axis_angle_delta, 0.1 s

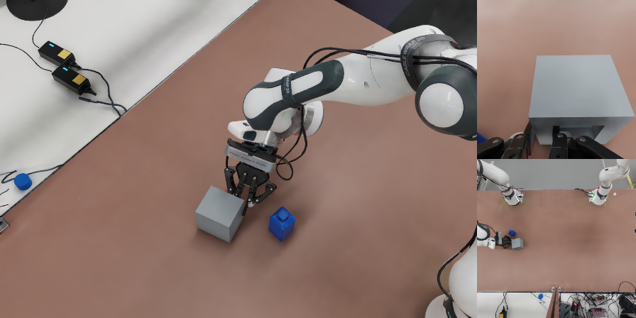R 544 92 45, -16 69 -70, 97 24 0, 21. Camera 175 534 1227, 33 -39 -86, -76 -64 0

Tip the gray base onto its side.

position: -0.3 0.1 0.2; rotation: -0.46 0.58 0.67 0.5; gripper: 0.0
